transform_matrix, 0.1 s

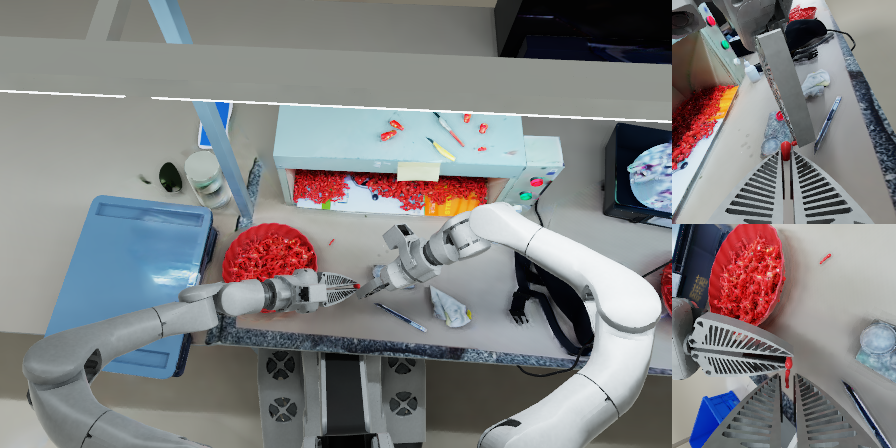R 406 -58 112, -10 58 -81, 34 -74 -57, 14. L 429 -29 99, 21 -78 -58, -94 0 -34, 8. Camera 73 14 1308, 40 -1 -92, -5 -100 -1
right matrix: 0.935 0.339 -0.101 0.406 0.332 -0.745 0.579 -0.058 0.121 -0.575 -0.809 0.112; gripper: 0.014
left matrix: -0.271 -0.939 0.211 0.429 -0.620 0.002 -0.785 -0.029 0.736 -0.343 -0.583 0.099; gripper: 0.008

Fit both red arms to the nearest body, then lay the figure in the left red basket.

right matrix: 0.935 0.341 -0.102 0.406 0.335 -0.747 0.575 -0.065 0.120 -0.571 -0.812 0.120; gripper: 0.015
left matrix: -0.271 -0.939 0.210 0.429 -0.619 0.003 -0.785 -0.029 0.737 -0.343 -0.583 0.099; gripper: 0.000
